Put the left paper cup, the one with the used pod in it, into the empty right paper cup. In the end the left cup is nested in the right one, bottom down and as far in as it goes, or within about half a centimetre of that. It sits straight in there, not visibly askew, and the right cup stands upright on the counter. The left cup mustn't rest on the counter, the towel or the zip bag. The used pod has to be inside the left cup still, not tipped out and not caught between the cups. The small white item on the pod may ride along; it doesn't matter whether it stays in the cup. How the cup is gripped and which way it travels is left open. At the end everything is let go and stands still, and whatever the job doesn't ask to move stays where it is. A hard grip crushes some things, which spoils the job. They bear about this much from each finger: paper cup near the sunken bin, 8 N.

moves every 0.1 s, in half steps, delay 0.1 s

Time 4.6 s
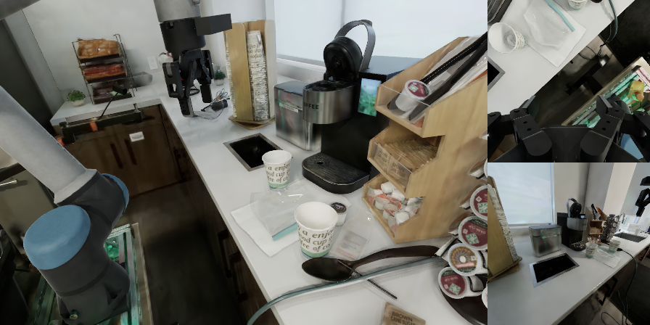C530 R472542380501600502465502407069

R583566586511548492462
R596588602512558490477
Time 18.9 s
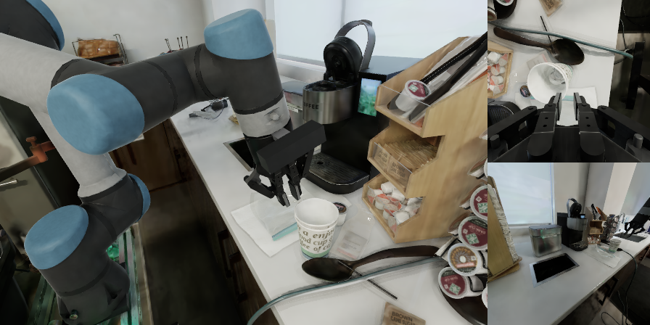C530 R512577345522597512411525461018

R491478496
R496486499
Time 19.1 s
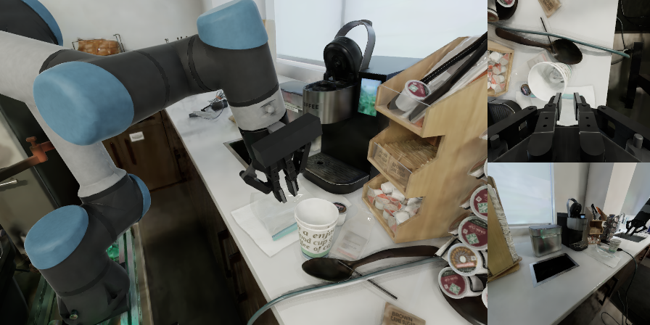C530 R511575344522597512411525461018

R498490498
R500492500
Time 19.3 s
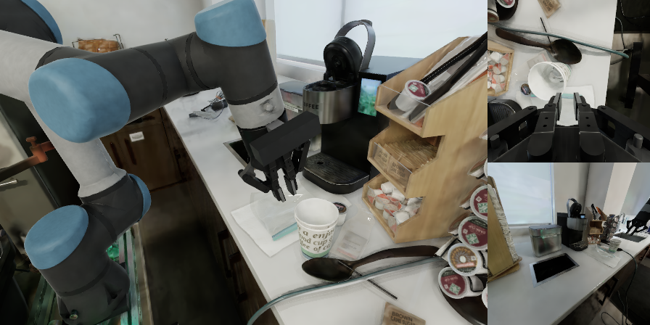C530 R510574344522597512411525461018

R500494500
hold
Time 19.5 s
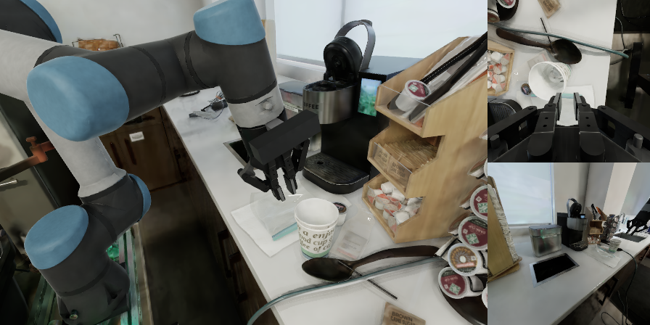C530 R510573344522597512411525461018

hold
hold
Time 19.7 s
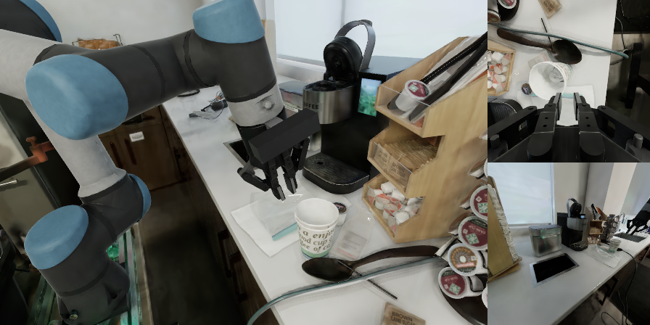C530 R510573344522597512411525461018

hold
hold
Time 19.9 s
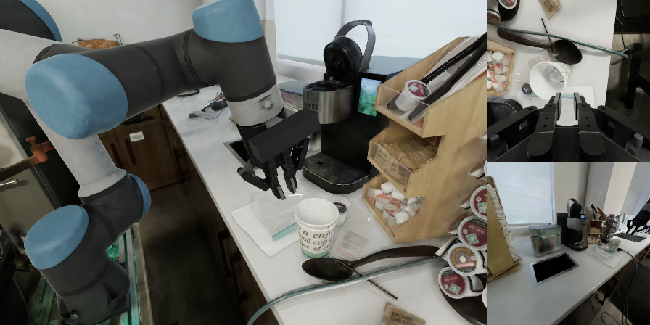C530 R510573344523597512411526461018

hold
hold
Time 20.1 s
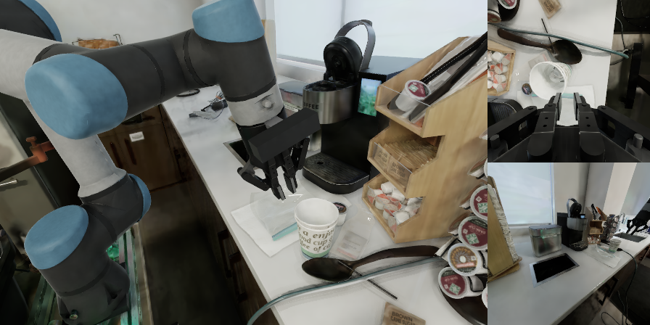C530 R510573344523597512411526461018

hold
hold
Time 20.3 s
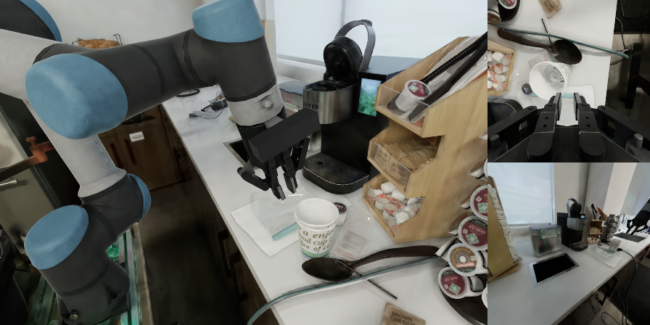C530 R510573344523597512411526461018

hold
hold
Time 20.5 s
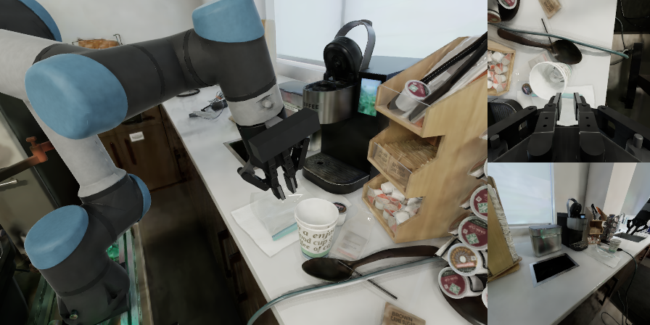C530 R510573344523597512411526461018

hold
hold
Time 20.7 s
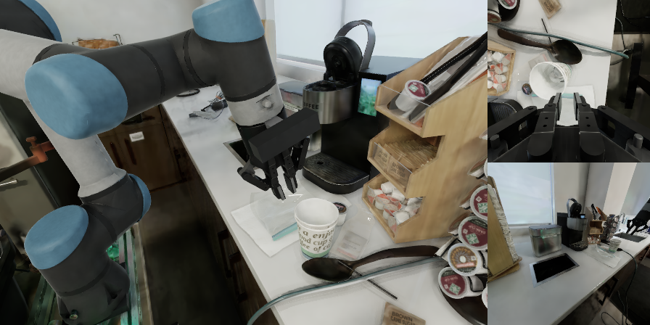C530 R510573344523597512411526461018

hold
hold
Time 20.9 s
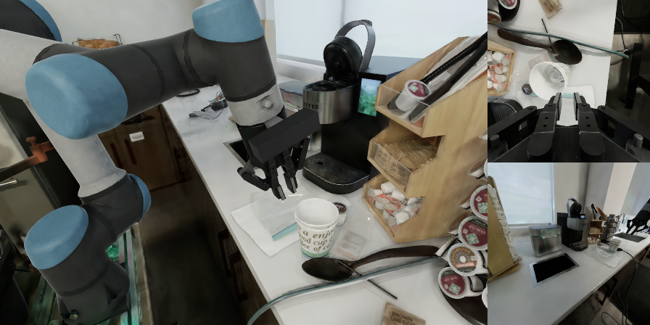C530 R510573344523597512412526461018

done
